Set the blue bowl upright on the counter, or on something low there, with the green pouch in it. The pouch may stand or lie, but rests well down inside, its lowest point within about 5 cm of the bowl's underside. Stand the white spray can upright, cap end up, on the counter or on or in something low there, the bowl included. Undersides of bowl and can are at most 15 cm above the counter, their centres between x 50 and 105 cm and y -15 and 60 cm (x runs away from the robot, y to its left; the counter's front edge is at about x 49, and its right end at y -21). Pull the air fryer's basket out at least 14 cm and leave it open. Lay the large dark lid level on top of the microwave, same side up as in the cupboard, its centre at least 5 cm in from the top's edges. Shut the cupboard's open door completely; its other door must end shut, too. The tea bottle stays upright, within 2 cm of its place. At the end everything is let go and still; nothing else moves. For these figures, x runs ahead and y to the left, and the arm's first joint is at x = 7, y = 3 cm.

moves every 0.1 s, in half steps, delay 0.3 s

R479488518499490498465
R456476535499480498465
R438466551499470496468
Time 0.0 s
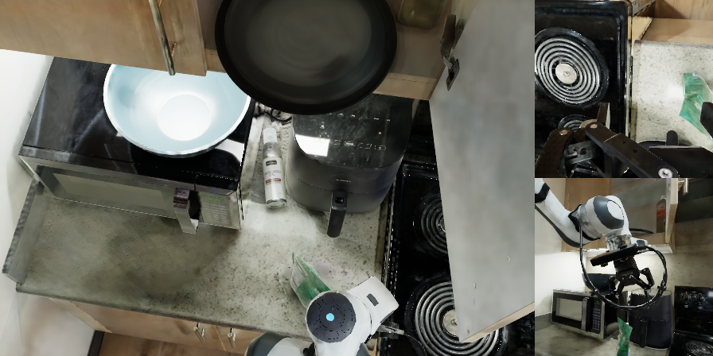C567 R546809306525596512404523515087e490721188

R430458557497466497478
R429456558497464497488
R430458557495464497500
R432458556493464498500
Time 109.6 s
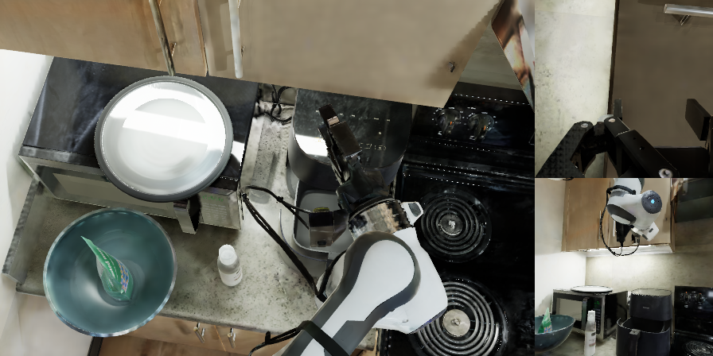C567 R524726376460497592493400493064e476719223

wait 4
R501500504
R503500503
R503500503
R503500503
R503498503
R503498503
R501496502
R501496502
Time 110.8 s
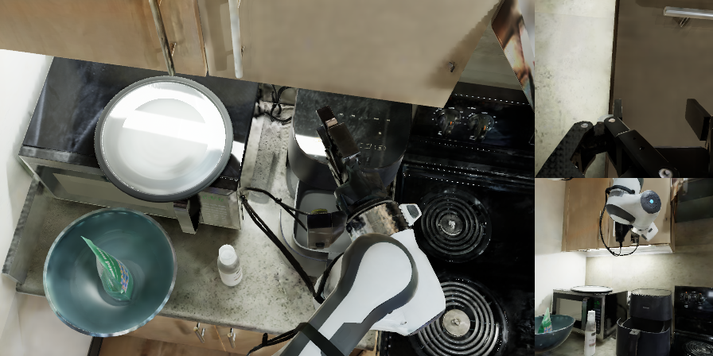C567 R523726376460497592494400494064e475720223

R500496503
R501496502
hold
hold
hold
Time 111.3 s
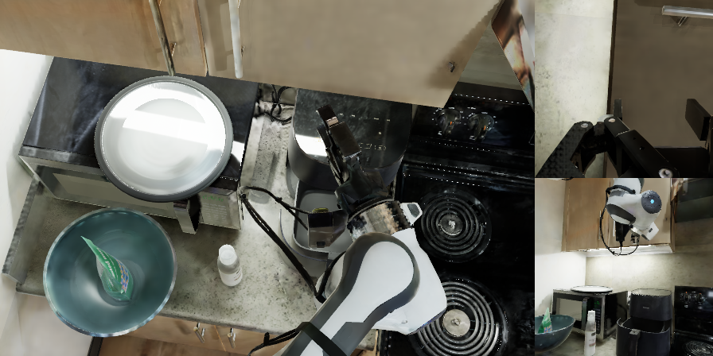C567 R523725376460496592494400493064e475719223

done
